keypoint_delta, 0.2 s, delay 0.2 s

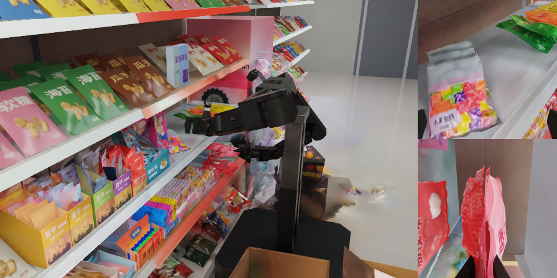R 145 815 2019, -97 3 23, -3 -100 1, 12. L -49 505 1553, -40 22 89, 91 18 37, 99. Camera 644, 0 34 94, 100 0 0

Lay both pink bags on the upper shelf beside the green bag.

R499492501499486499501500498 L500500500504501502496499498
